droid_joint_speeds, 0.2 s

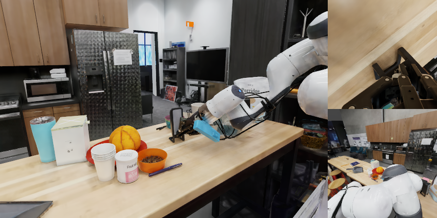R joints -81 61 61 -121 -146 173 127, 608 -58 50, 71 25 -66, 29 75 60, 13. Camera -13 530 398, 76 -60 -25, -63 -78 -3

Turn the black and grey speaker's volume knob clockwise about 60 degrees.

[0.00, 0.02, 0.00, 0.01, 0.01, 0.00, -0.02, 1.00]
